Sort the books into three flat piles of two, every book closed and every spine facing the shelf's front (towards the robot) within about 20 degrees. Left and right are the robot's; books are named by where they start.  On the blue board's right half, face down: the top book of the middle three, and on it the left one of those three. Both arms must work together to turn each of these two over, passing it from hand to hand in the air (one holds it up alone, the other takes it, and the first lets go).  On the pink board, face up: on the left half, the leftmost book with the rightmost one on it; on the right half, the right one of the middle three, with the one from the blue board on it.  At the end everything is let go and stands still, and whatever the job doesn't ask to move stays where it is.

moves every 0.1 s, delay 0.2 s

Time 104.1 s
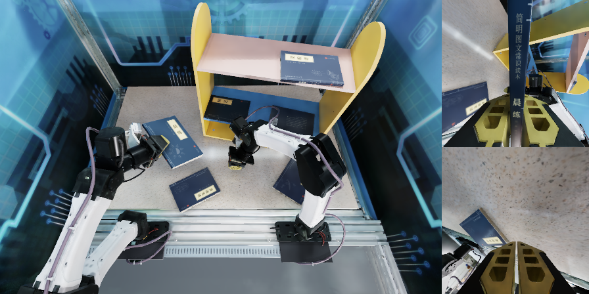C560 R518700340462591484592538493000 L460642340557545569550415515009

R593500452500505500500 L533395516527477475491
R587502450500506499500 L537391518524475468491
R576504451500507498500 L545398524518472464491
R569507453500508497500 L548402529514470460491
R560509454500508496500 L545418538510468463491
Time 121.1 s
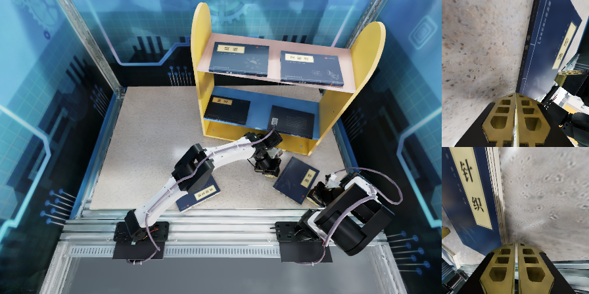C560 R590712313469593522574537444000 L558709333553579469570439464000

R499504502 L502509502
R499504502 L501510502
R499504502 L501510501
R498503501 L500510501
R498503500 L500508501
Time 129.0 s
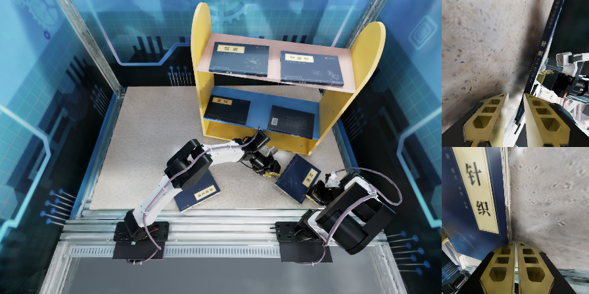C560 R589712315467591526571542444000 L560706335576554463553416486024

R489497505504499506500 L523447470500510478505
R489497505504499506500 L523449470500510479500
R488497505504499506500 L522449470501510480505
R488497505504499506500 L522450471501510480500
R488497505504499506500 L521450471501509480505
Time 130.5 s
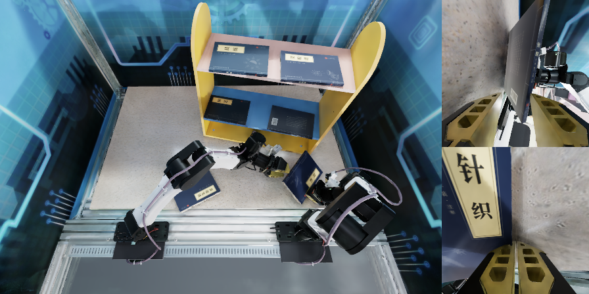C560 R589712316467591527571542443000 L566695332589523460523403493042

R494501499500498502500 L502481486500505496509
R494501499 L502480487501505495510
R494501499 L502480488502505495505
R494501499 L503479488502506495500
R494501499 L503478489503506494500
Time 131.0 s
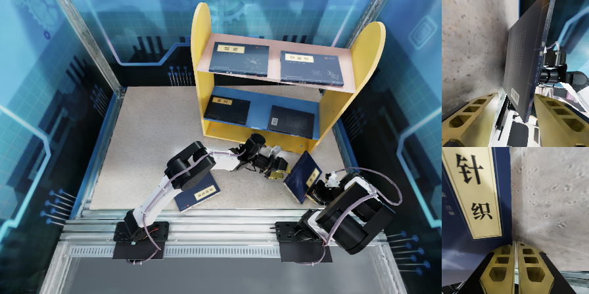C560 R589712316467591527571542443000 L566696331589523460523403495055

R494501499 L503478489503506494500
R494501499 L503478489503505495500
R494501499 L503479489503505495500
R494501499 L503479490503505495500
R494501499 L503480491502504495500
R495501499 L503482493502503496500
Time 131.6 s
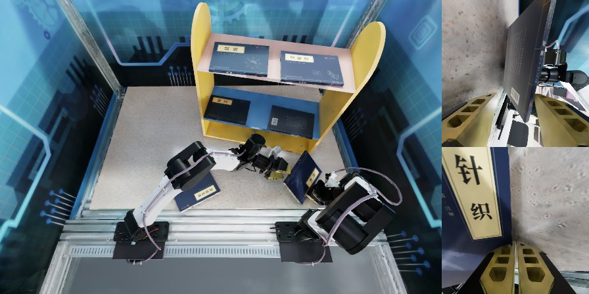C560 R589712316467591527571543444000 L566695330588522458522403495055

R496501498 L502483499502501497500
R496501498 L499484512503498497500
R496501498 L499484516502496497500
R497501498 L499486515502496497500
R497501497 L499489514501497498500
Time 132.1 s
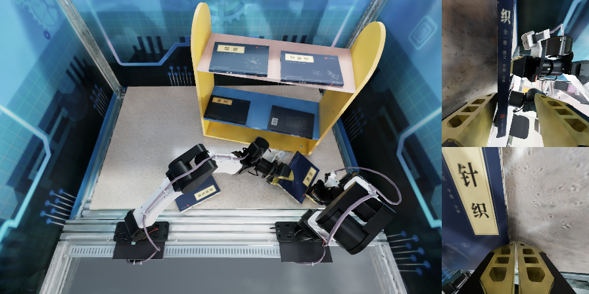C560 R589712316466590527571544445000 L568694324585521452520402493055

R498501497 L500494510501497499500
R498501497 L501497506
R498501497 L502499502
R498501497 L502499501
R498501497 L502499501
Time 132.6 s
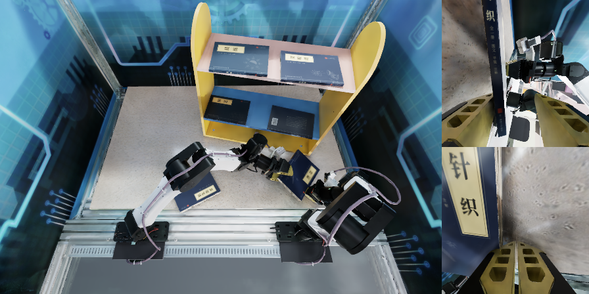C560 R588712317466590528571544445000 L567691327587520455519402492055

R498501497 L502499501
R499501497 L502500500
R498501497
R498501497
R498501497
R498501497
R498501497
R498501497
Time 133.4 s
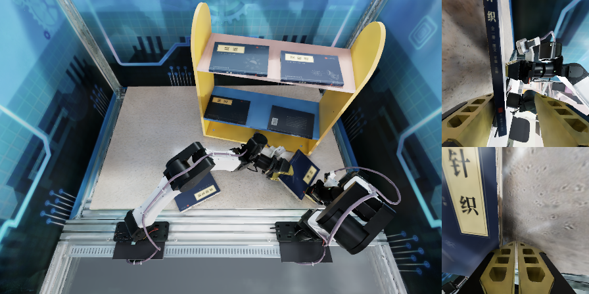C560 R588712317466590528571544445000 L567691327587520455519402492055

R498501497
R498501497
R498501498 L503505498502500503494
R497501498 L506511496503500506494
R496501499 L509516495505500509490
R495501500 L510522491505501511493
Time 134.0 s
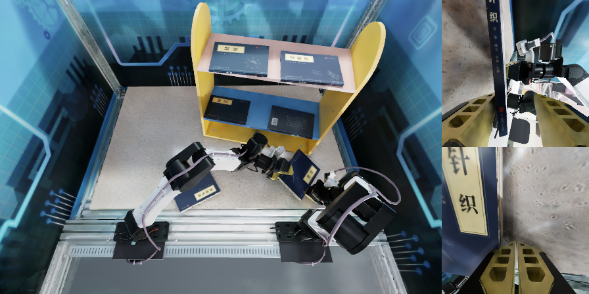C560 R588712317465590528571544445000 L568691328588522457520402492050

R496501499 L509530489505502513489
R499501499 L507537488504502515492
R501501498499503499500 L502540490502501514495
R501501498499503499500 L498543493500501514500
R504497496 L495545494498501513475
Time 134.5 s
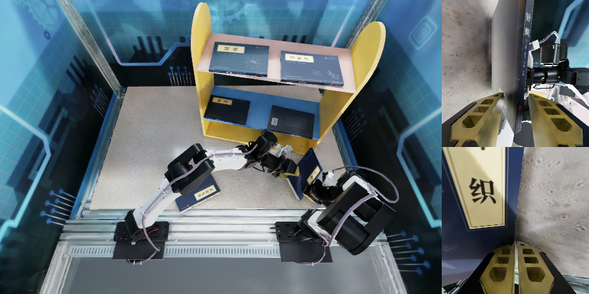C560 R587712317464589527572545447000 L574688326586530459525405482036

R508494493 L495542494497501511475
R511487490 L495540493497501509475
R511480489 L498535487495502507479
R509473489 L498521484494504505484
R507468489499498502500 L498505483493506503488
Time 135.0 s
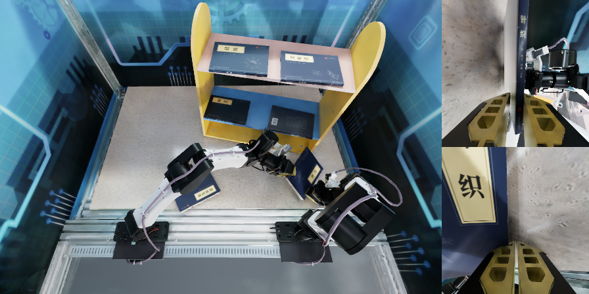C560 R591711315467590528571543444000 L572694330585540465534408480013

R502474492500498503500 L497481484495507500491
R503478497 L493466490496506499491
R503484500 L493467495497505499491
R504486502 L494470497498504498491
R507487504503502498500 L496472497499504497491
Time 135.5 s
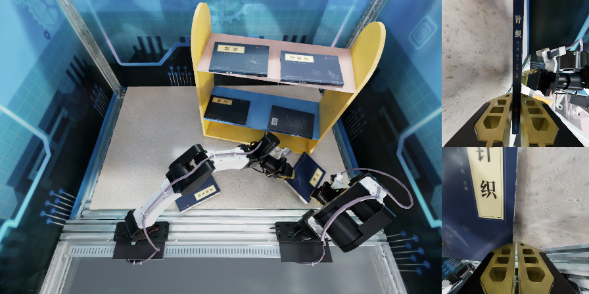C560 R591707311463590524571544445000 L571695327582542461539409484009

R507487505503502498500 L497474497500504496491
R507489505503502498500 L497475498500504496491
R504492504 L497477498500504496491
R501496502 L498482498500503496491
L498489499500503497491
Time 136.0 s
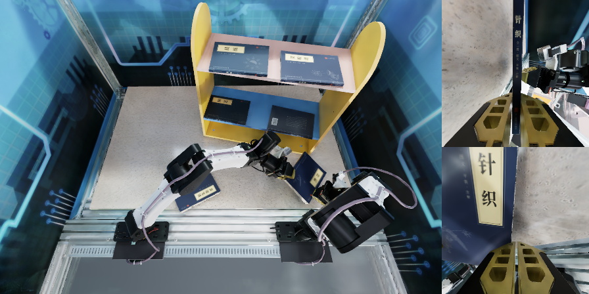C560 R592704312465590526571544445000 L571691326582541459538409485009

L499492499501502497491
L500494499501502498491
L501494499
L501495499
L501495499
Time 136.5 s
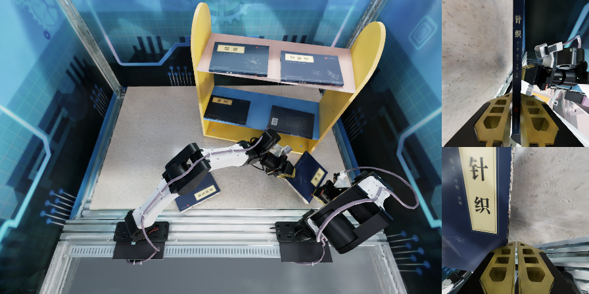C560 R592703312465590526571544445000 L570689326581540458537409484009

L501495499
L501496499
L501496499
L501497500
L501497501
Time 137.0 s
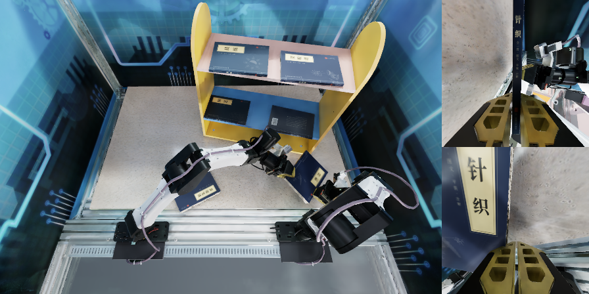C560 R592703312464590527571545445000 L570689326581540458537408484009

L501497501
L502497500
L502498500
L501498501
L501498501
L501498501
L501498501
L501498501
L501498501
L501498500
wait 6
L492496501505500497491
L484494502511501496491
L470492499516500496491
L460497497519499499491
L455501495523497502491
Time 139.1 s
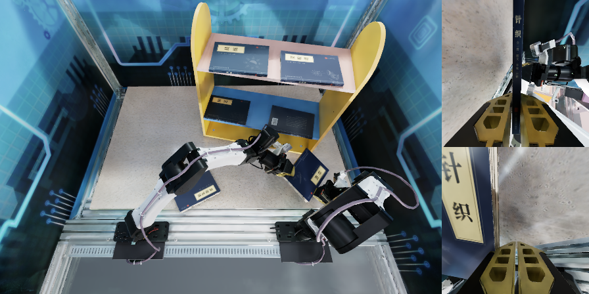C560 R592703313465590527571544445000 L567682326583538460531408476009

L455510498526494506491
L454507503528488506491
L453500507530485505491
L459482513530479500491
L469464518530476495491
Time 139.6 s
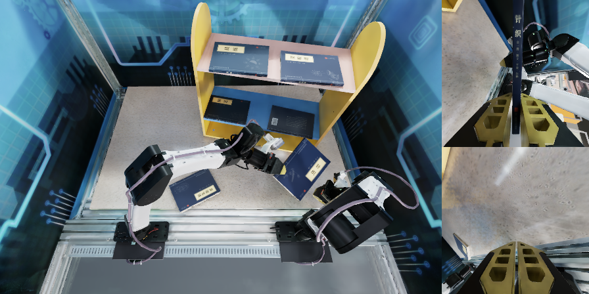C560 R592703313465590527571544445000 L550663321589538474520417447009

L478453525526470491491
L484451531522466489491
L484456539513458489491
L483461546506453489491
L482469553492448487491
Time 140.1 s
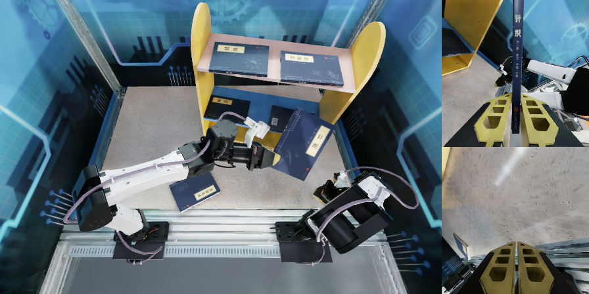C560 R592703313465590527571544445000 L541626320599514506514436424009

L481471559482446484491
R493498501495505502500 L483475563473447481491
R485496502490511504500 L483476564469448478491
R473492506488512503500 L482489565467450477491
R466489507487511501500 L484510566465452480491
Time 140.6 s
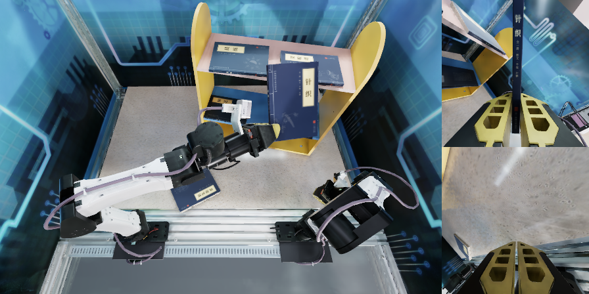C560 R591703313464590526569544442000 L533597329585488551523421443009

R462489508489508500500 L488535569465453487491
R462491508489507499500 L491548569466454491491
R463494509491507498500 L493555567470455496491
R465495512494506496500 L493559565473456499491
R467496516498507494500 L494565563477458503491
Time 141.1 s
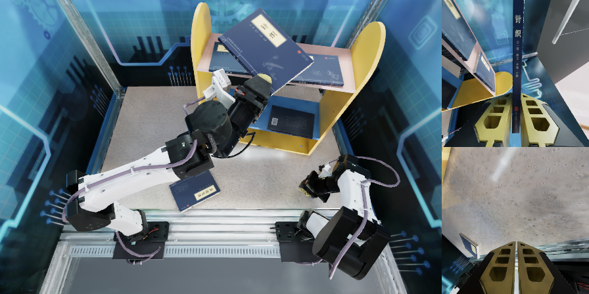C560 R574699318463591516570539440000 L525578346550482585502403478009

R468496521501508493500 L494569563479459506491
R465496524503510494500 L496572560482462510491
R463496527505511494500 L499572556484466512491
R457494531508514495500 L505569548487474512491
R452493533509516496500 L510564542489480511491
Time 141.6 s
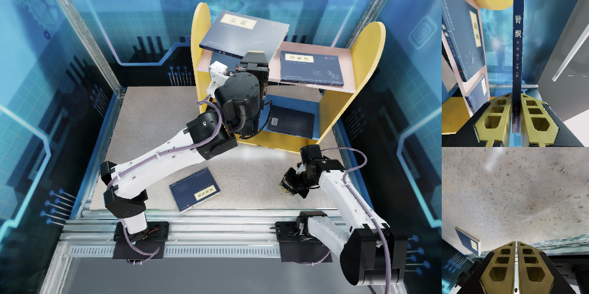C560 R556699319465593509574533441000 L521577362515490598488401492009

R444490536512518498500 L515569537491486511491
R437487539515521500500 L519575536492490512491
R431487534517520501500 L520587537491491515491
R427487529517518502500 L520595537490491517491
R439490519514510501500 L517589531490491518491
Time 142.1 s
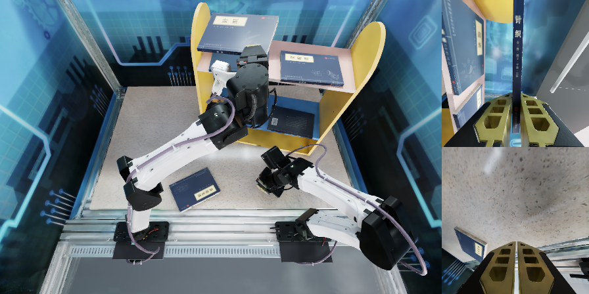C560 R533701321472595512573529438000 L521582370506490599483402491009

R451493511511501501500 L514581525490492517491
R471492512509501501500 L512575521490493517491
R483491514509502501500 L510574519489493519491
R489488518509503502500 L508569518489493518491
R490488518509503502500 L507562517490493517491
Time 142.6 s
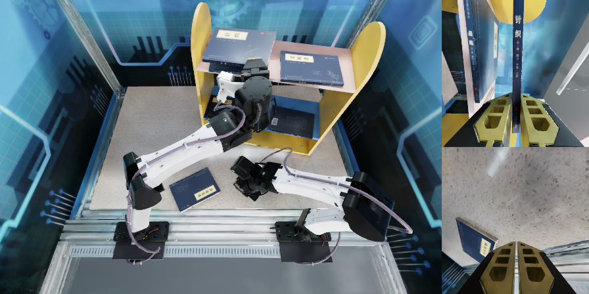C560 R518703319475596516574529439000 L523593374505492600488401493009

R489488517509503503500 L506558516491493516491
R489488517508503503500 L506557516491493516491
R491490515507502502500 L506558516491493516491
R494494510505501501500 L505557516491493516491
R498498505 L505553515491493515491
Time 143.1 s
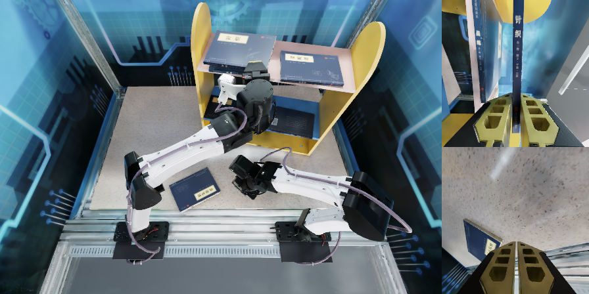C560 R516700322473594521572534439000 L524595375504493600489401494009

L505543512493494513491
L504533508494495510491
L501521503496497507491
L498507501498498503491
L498506500498498503491
